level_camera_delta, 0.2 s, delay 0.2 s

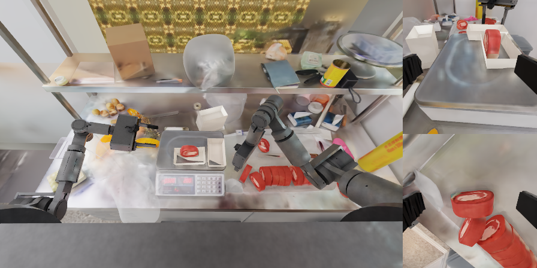R 192 729 369, 0 100 1, 62 0 79, 96. L -216 657 459, 95 31 5, 5 0 -100, 96. Base. Camera 851, 0 81 58, 100 0 0

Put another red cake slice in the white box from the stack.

R507533494499489500499 L500500500 B500500500
